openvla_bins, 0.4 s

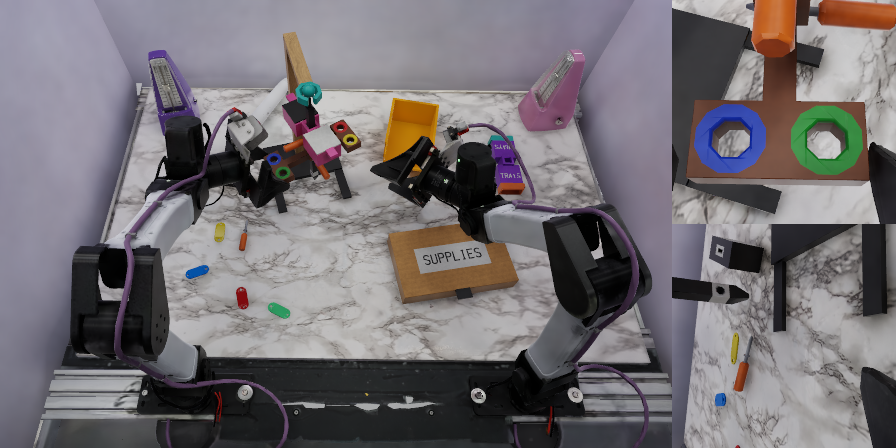R 105 -97 988, -71 -44 55, 46 31 83, 84. L -121 -107 944, 80 -29 53, 54 73 -42, 83. Camera 936, 1 -50 -87

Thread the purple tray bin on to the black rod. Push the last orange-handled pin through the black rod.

168 127 135 140 161 125 254 109 138 119 124 123 120 255
